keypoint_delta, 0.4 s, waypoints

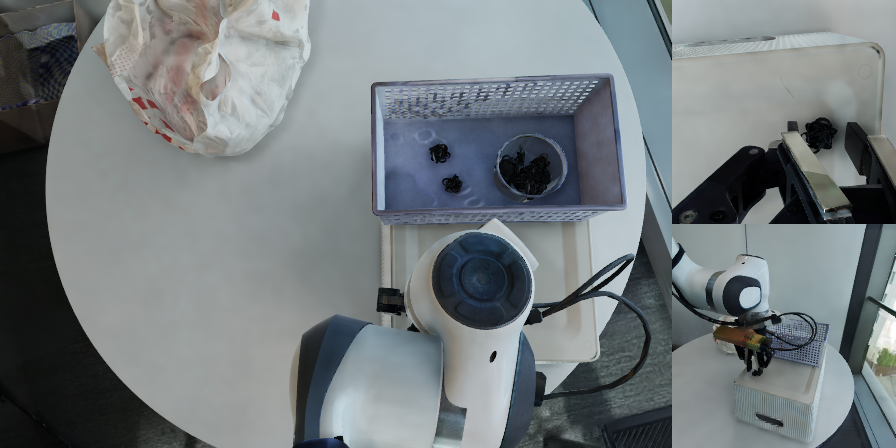R 68 754 36, -2 100 -1, -99 -1 10, 40. Camera 933, -7 98 19, 100 7 0

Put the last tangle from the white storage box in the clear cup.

R497506502508499499499501502
